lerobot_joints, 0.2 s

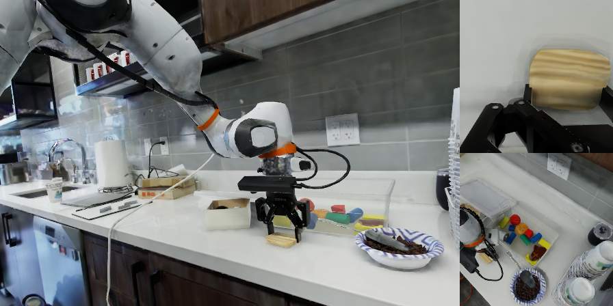R joints -11 31 -9 -107 7 140 -24, 611 -209 6, 2 0 -100, 0 100 0, 73. Camera 0 -520 279, 80 60 -6, 59 -80 -10
{"j1.pos": -10.5, "j2.pos": 31.3, "j3.pos": -9.2, "j4.pos": -106.9, "j5.pos": 7.1, "j6.pos": 139.6, "j7.pos": -23.5, "grip.pos": 82}

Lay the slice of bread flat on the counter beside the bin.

{"j1.pos": -10.3, "j2.pos": 29.8, "j3.pos": -9.0, "j4.pos": -109.5, "j5.pos": 8.0, "j6.pos": 142.5, "j7.pos": -23.1, "grip.pos": 100}
